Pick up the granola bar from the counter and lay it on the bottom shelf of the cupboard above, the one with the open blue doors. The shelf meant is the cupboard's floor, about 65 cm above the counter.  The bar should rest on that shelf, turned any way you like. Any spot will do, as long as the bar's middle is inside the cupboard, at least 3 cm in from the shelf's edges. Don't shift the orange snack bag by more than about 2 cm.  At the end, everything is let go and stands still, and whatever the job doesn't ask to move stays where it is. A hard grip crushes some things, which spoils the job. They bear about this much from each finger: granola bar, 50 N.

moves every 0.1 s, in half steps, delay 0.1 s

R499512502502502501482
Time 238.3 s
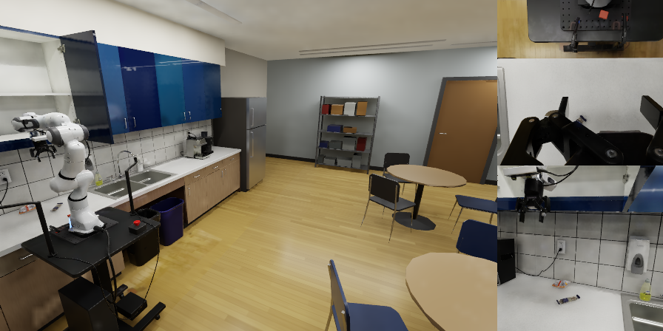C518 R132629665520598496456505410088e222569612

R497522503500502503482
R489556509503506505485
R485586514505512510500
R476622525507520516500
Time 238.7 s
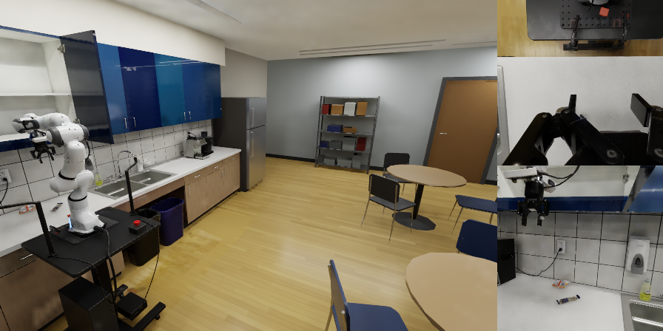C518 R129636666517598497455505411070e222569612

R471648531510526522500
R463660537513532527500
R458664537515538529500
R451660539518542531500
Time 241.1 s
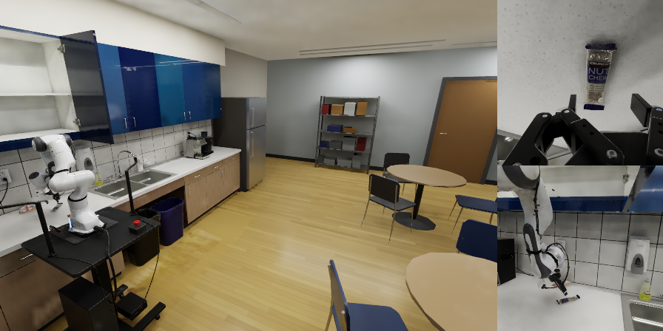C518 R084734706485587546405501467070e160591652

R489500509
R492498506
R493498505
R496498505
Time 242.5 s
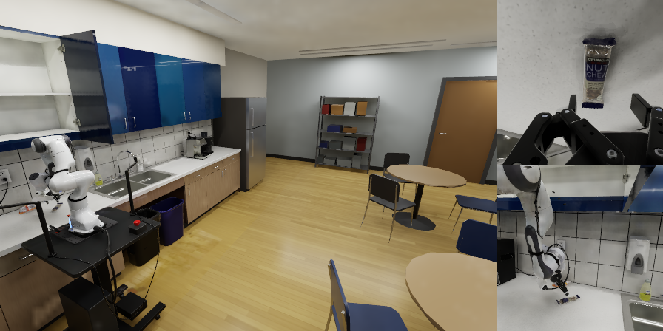C518 R083735707484586548405501468070e158594653

R506560502
R504568501
R500568500
R494552500
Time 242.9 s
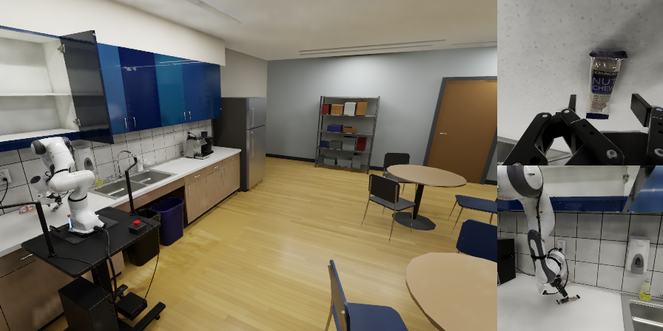C518 R085743708485586548405501468070e155597654

R492538501
R490520499
R493508499
R494502498
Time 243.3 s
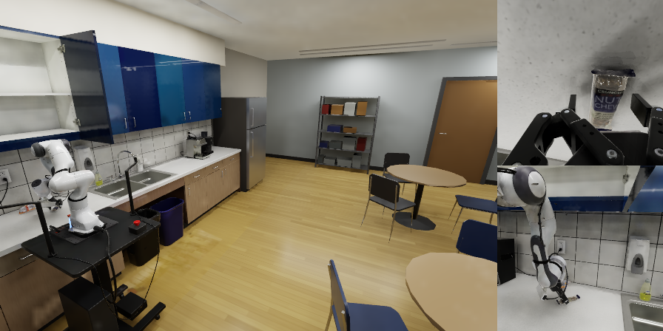C518 R084748708485586548405501468070e153601656

R496498499
R497498497
hold
hold
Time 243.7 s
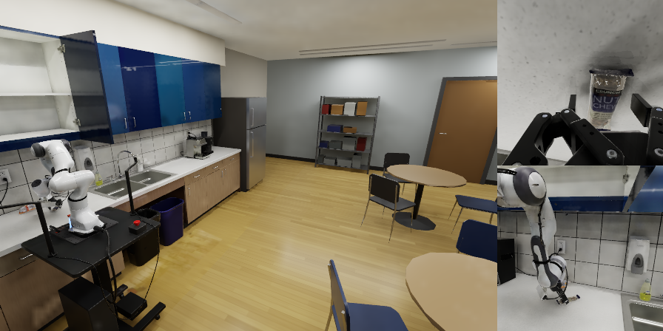C518 R084747708484586548405501468070e152601656

hold
hold
hold
R500500500500502500460
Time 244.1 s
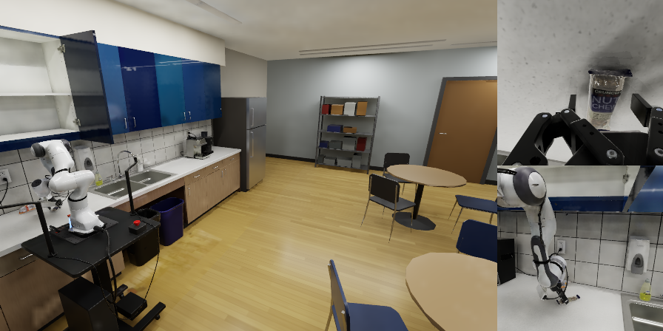C518 R083747708484586548405500467070e152601656

R500500500500502500460
R500500500500502500460
R500500500501500498460
R502500501501500498460
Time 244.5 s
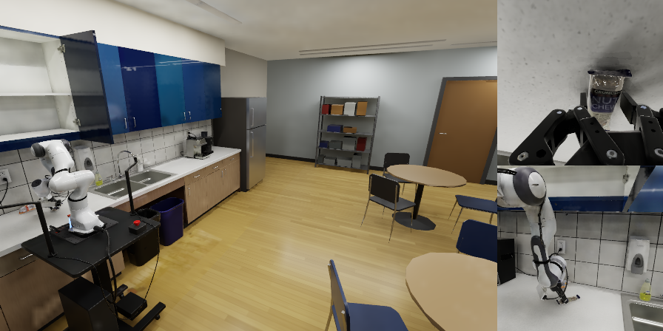C518 R083747708484586548405500468037e152601656

R502500501501500498464
R502500501501502498472
R502500501501502498473
R502500501501502498473
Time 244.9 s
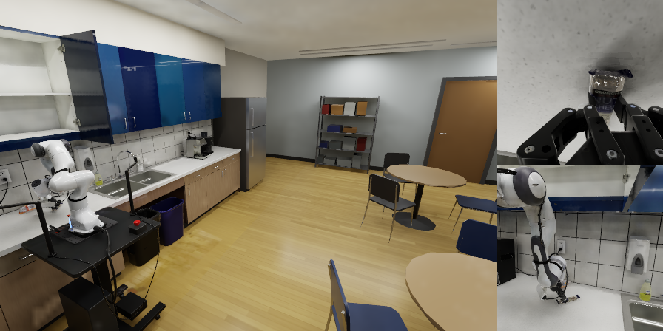C518 R083747707484586548405500468028e152601656

hold
hold
hold
hold
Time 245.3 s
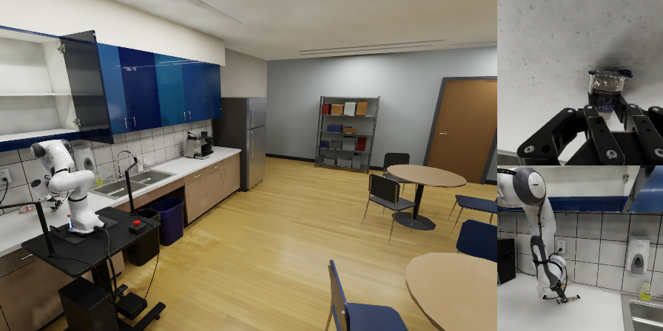C518 R083747708484586548405500469028e152601655

R503486500
R503474500
R507434495
R513396490
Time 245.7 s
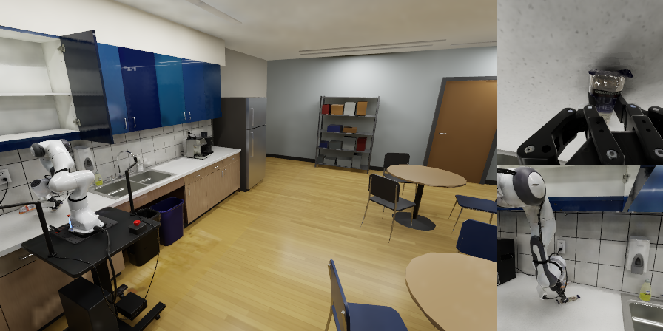C518 R083746708485586548405501469028e154599654

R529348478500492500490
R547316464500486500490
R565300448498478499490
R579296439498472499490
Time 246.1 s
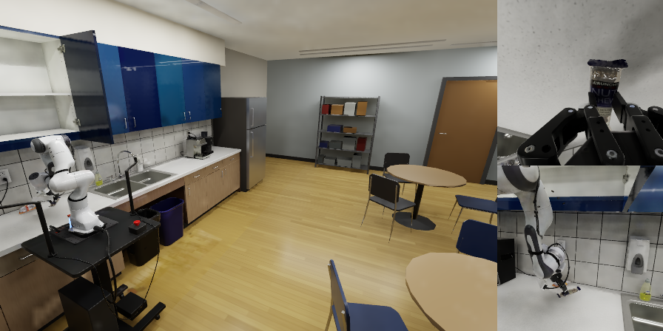C518 R084722706482586548407501464016e166586647

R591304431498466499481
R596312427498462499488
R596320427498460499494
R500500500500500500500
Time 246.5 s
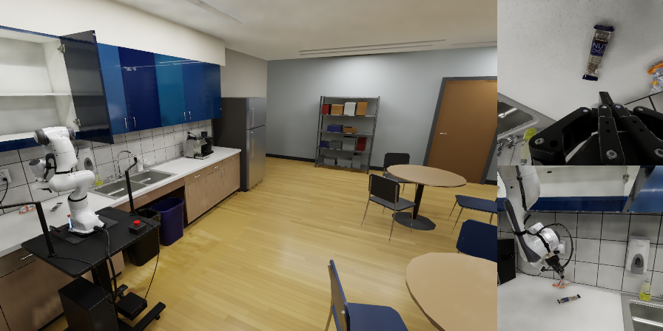C518 R091699700476587543412500452000e181574638

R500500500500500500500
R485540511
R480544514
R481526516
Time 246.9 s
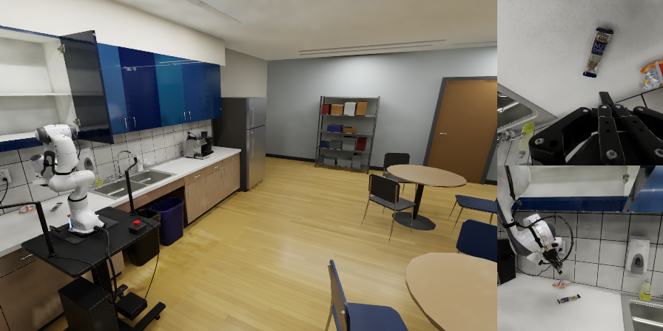C518 R093698698477587543413501451000e187571633

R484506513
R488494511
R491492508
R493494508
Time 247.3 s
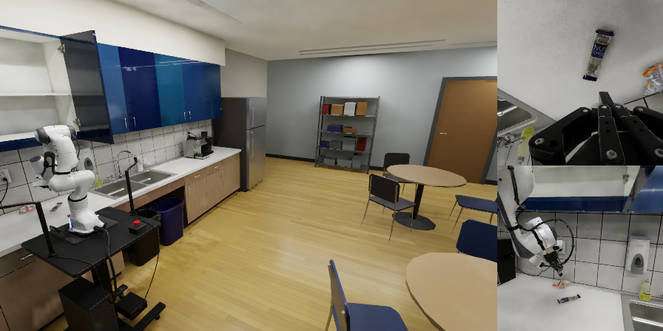C518 R092700699477587543413501452000e185573635

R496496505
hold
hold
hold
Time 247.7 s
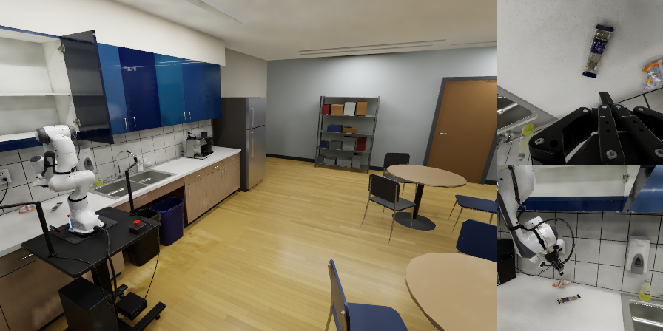C518 R091699700476587544412500452000e185573636

hold
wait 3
R496510502500500500540
R493520505500502500540
R484550513500508500540
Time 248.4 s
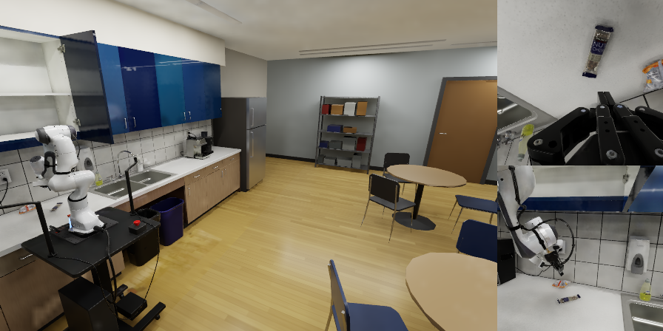C518 R091700700477587544412500452018e182574637

R476576519500512500540
R467614530500520500540
R458642537500528500538
R455660540501528498529
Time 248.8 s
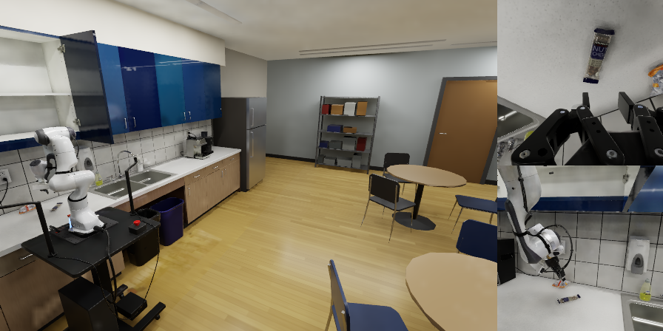C518 R089712702479587545409499459051e175579643

R452668538503524497520
R459658533504516498510
R467642527504508498500
R478614523506504500500
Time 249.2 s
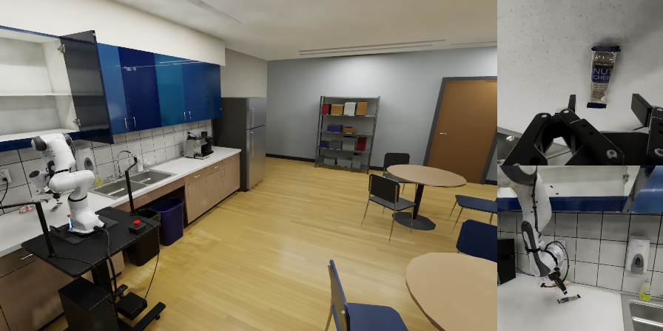C518 R084736705485587546405500469071e160592651

R482590518
R485560514
R488538511
R491518508
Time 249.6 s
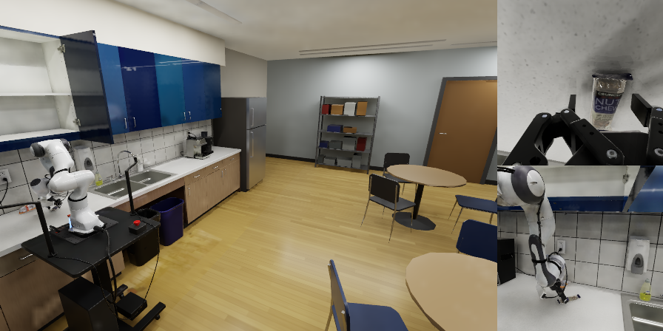C518 R083748707485587547405500470070e152601655

R493506505
R496498505
R499496502
R499496502
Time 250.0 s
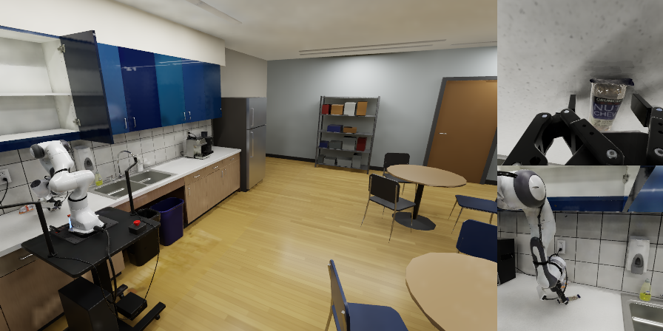C518 R082749708485587548405500470070e151603655

hold
hold
hold
hold
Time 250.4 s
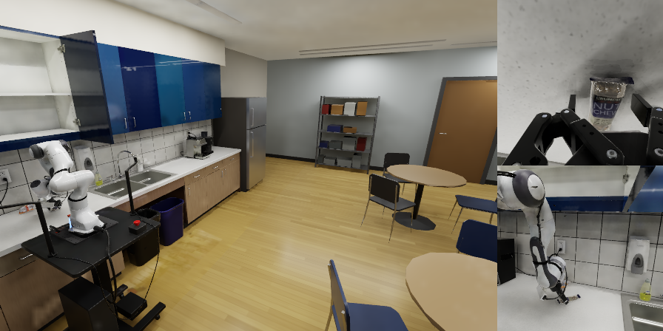C518 R082749708485586548405501469070e150603654

hold
hold
hold
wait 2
R501500498500500500460
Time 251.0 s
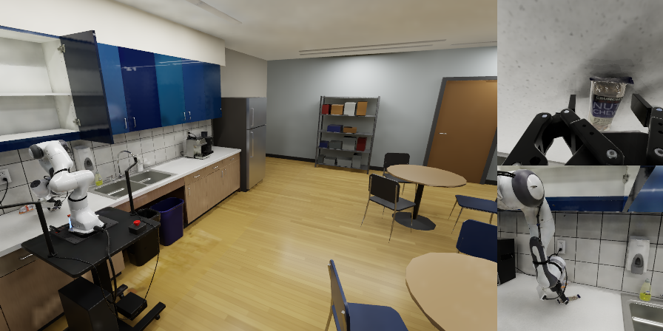C518 R082749708485586548405501469070e150603654

R501500498500500500460
R501500498500500500460
R501500498500500500460
R501500498500500500460
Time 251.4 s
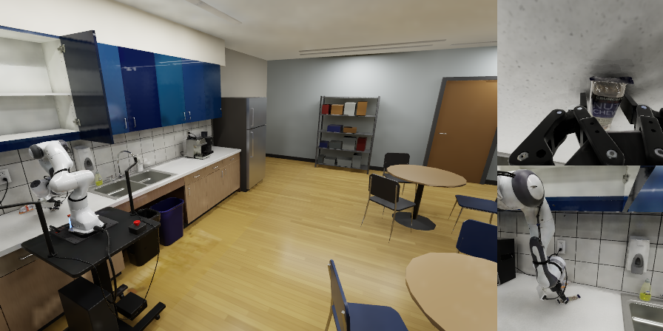C518 R082748708485586548405500469037e150603654

R504502498498500499464
R504502498498500499472
R504502498498500499472
R504502498498500499472
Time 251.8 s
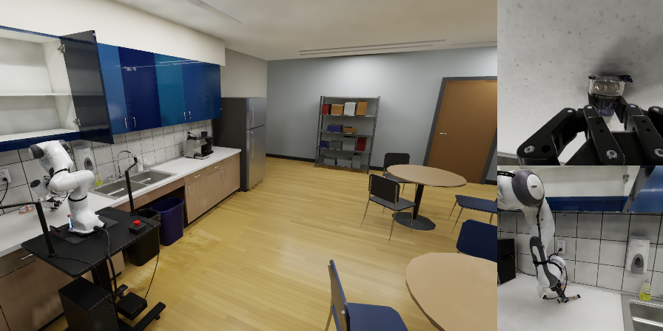C518 R082748708484586548405500469028e150603654

R504502498
R504502498
R504502498
R504502498
R504490498
R505476497
R511438493
R515398489
R524350481502492501490
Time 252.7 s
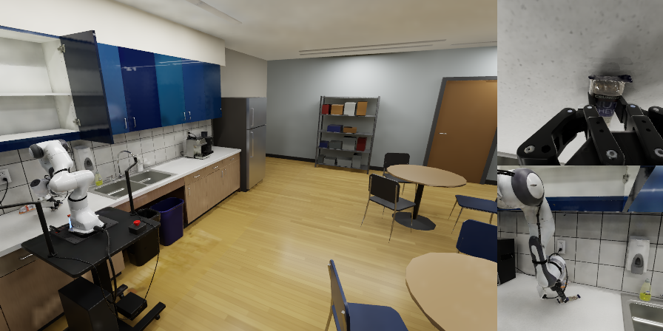C518 R082743707485587547405500470028e154597652

R535314472503488500490
R554296459503480500490
R567292449503474500490
R579296441503468500490
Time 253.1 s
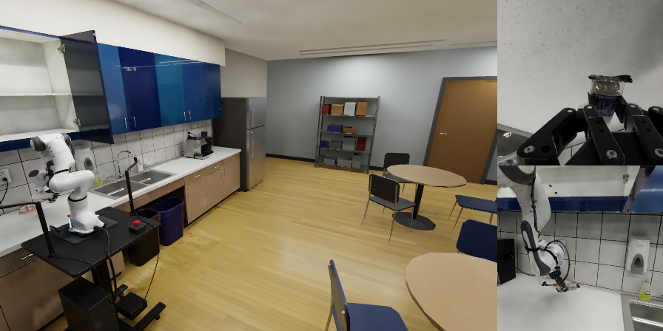C518 R086718703480587545408499461028e170583644

R586302437503464500490
R588306434504462498490
R587316435504460498490
R571360445506470500490
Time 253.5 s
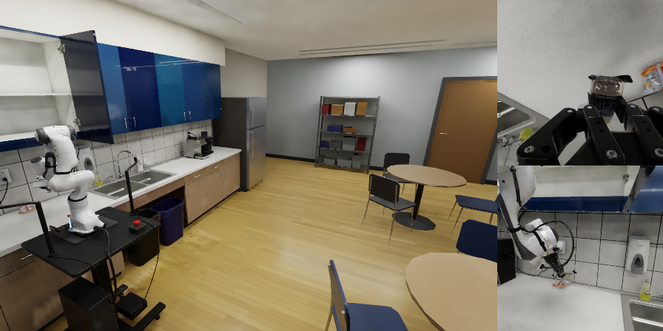C518 R095692697473587541416499446028e191571631

R571360442504466501490
R570354439503464500490
R573334436503458500490
R575314430503456500490
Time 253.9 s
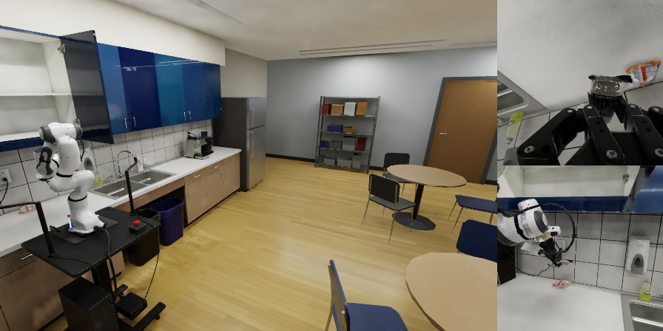C518 R102676692468587538425501434028e212569620

R575308427502456501490
R574308426499456502490
R569310432497458503490
R560310439497460503490
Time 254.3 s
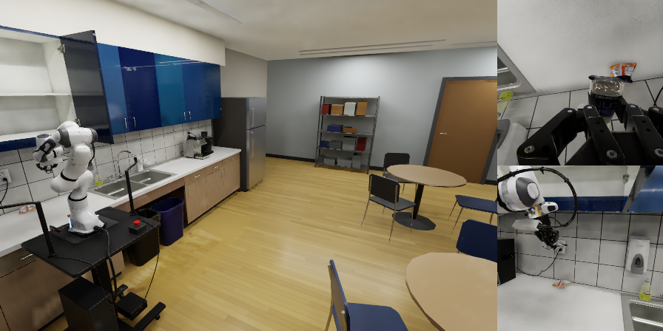C518 R112650684462587532439502421028e240575613

R551304449497466503490
R545302457497470503490
R536300467497480503490
R528300474497488500490
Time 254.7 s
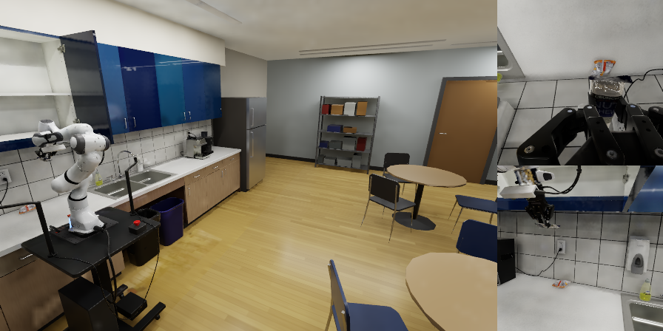C518 R121619676455586525452500412028e256584612

R516300482498492499490
R503298487
R477314502
R454330516
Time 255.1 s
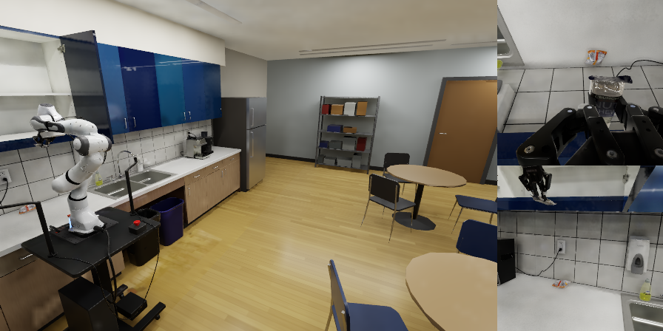C518 R124595674453585524454500411028e255584614

R421366537
R396394551498500493490
R387430556498500493490
R390454558498500493490
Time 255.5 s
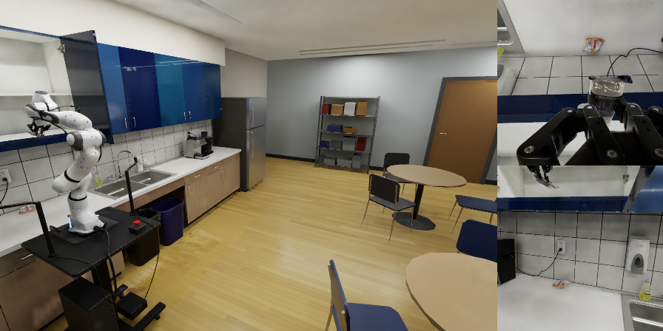C518 R112579679454585524454500411028e241576617

R414468548
R436472538
R462472523
R480472512
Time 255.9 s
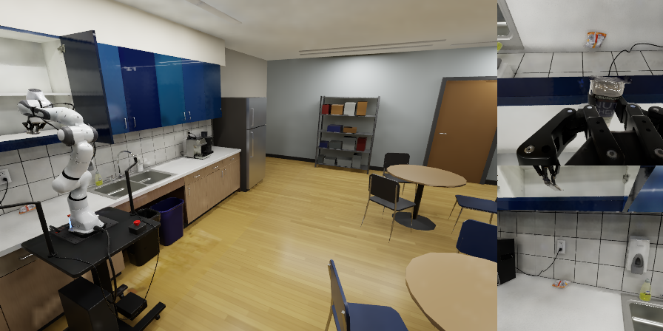C518 R103579684456587524454501411028e231571620

R490474505
R495478503
R497480503
R497486503
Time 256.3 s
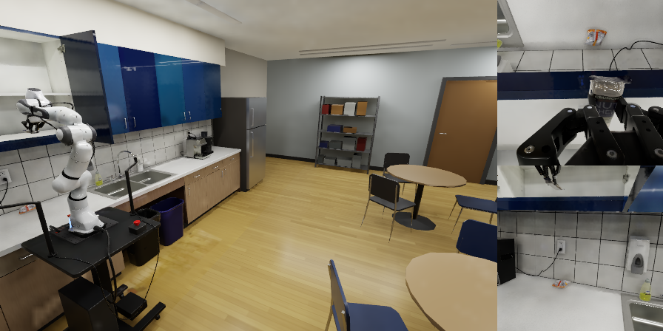C518 R102577684455586524454501411028e229571621

R497492503
R496496502
hold
hold
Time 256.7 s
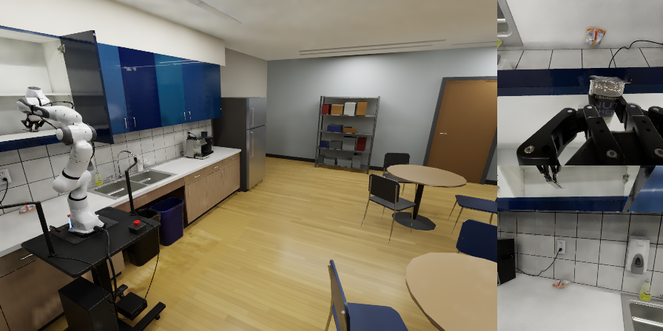C518 R102576684455586523455501411028e229571622

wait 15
R490504505
R481504510
R452506525
R425506538
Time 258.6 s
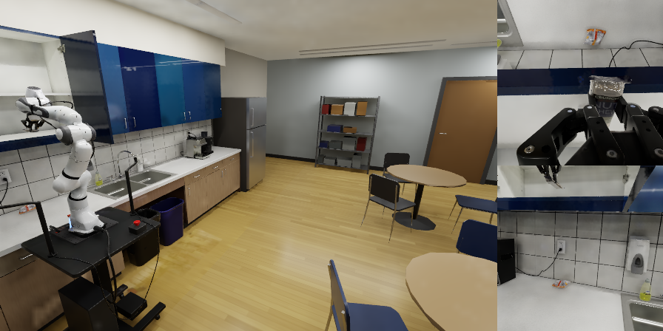C518 R101576685456587523454500411028e226570622

R388508557
R362512569
R359520569
R366528564
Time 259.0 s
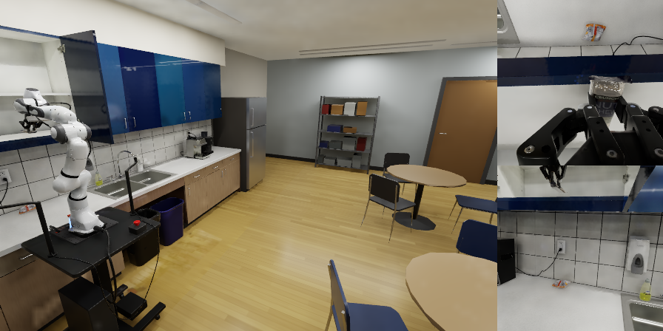C518 R088580692456587522455499411028e215569624

R393530551
R418530540
R445522527
R464514517
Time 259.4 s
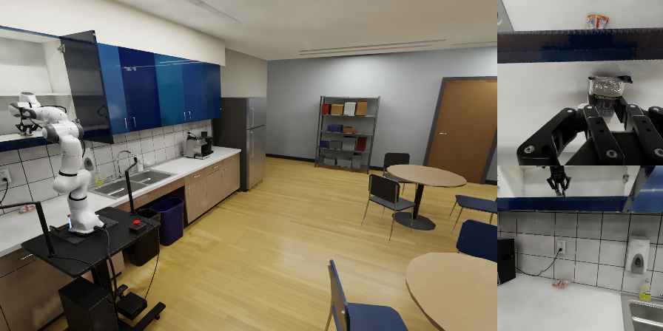C518 R076586698457587522454500411028e204568627

R478502510
R484500507
R485500505
R485500505
R485500505
R485500505
R486500504
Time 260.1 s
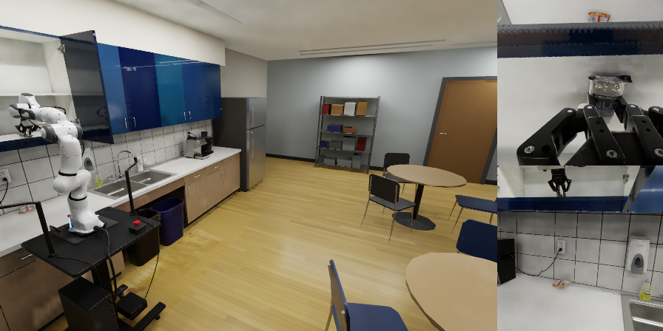C518 R074587699456587523454500411028e202568627

R489500504
R493500502
hold
hold
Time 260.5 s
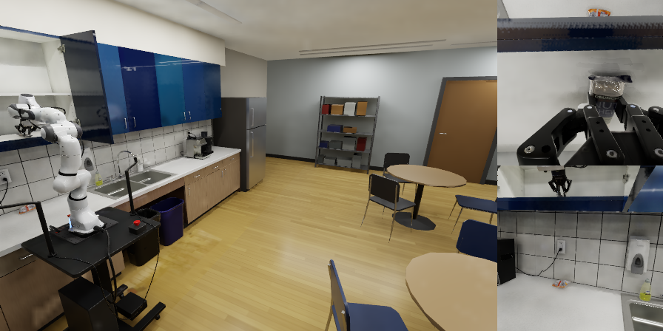C518 R073587699455586523455501411028e201568627

hold
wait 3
R501500498500500500540
R501500498500500500540
R501498498500500500540
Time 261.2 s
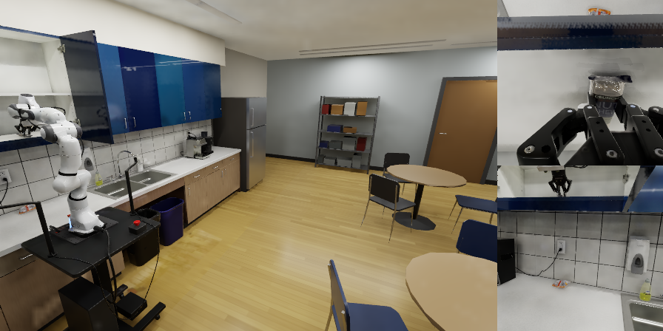C518 R073587699455586523455501411037e201568627

R501498498500500500533
R505490497500500500523
R510480495500500500514
R531460485500500500505
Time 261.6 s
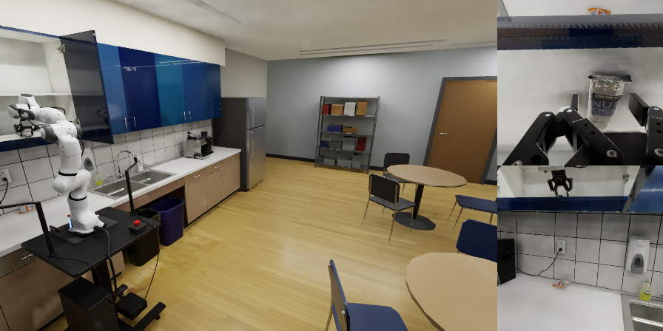C518 R073586699455586524454501411070e201568627

R552444473
R587434454
R617428440
R631442433
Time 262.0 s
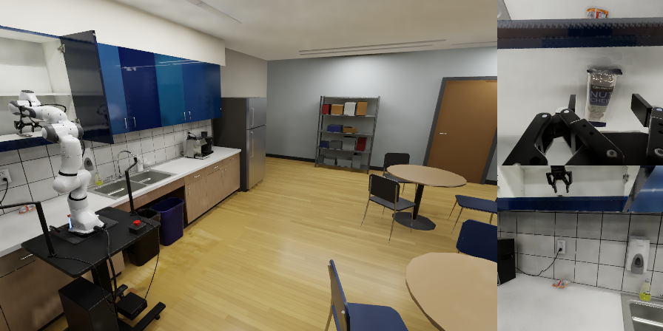C518 R082576695454586523456500410070e208568626

R635458431
R620482440500506497500
R605500448500506497500
R579512460500508497500
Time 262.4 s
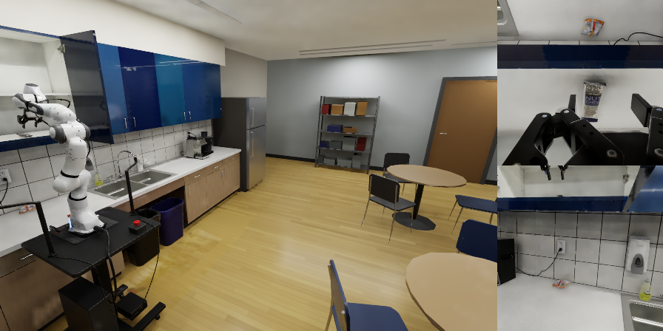C518 R096569687453586521458499409070e219569624

R560518473500508497500
R541520483503510497500
R530520489503510497500
R522518493503510497500
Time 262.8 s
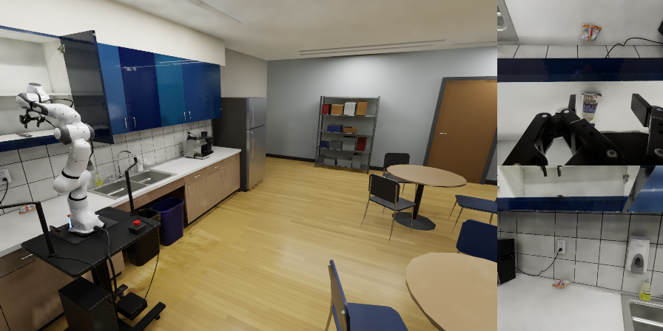C518 R101570685453586521458499409070e225570623

R518514494503508497500
R517512496503508497500
R518510497503508497500
R515508497503508497500
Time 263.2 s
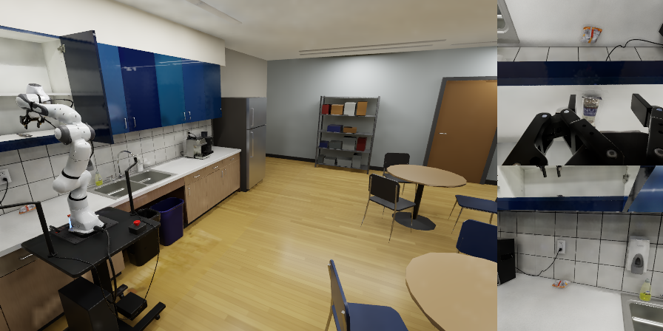C518 R102571684455586522456500410070e226570622

R513504498
R507502498
hold
hold
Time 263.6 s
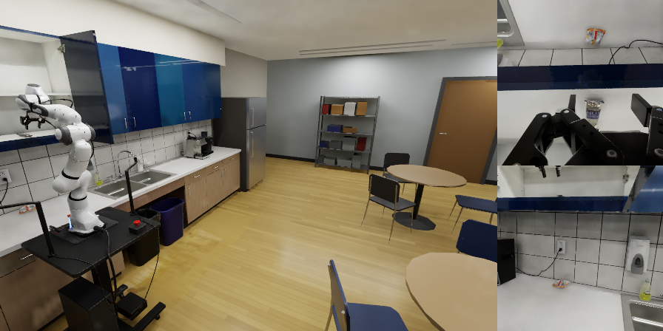C518 R103571684456586523454501411070e227570621

hold
hold
hold
hold
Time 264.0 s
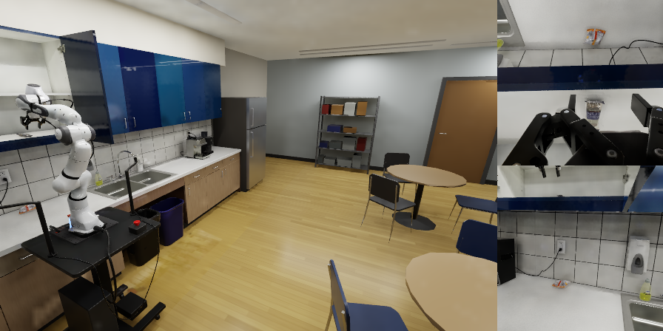C518 R103571684456587523454501411070e228570621

hold
hold
hold
hold
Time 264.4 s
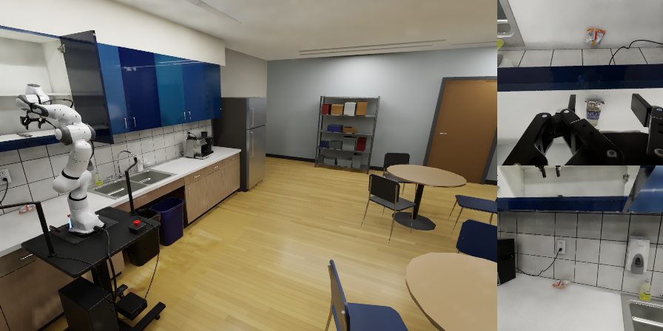C518 R103571684456587523454501411070e228570621

hold
hold
hold
hold
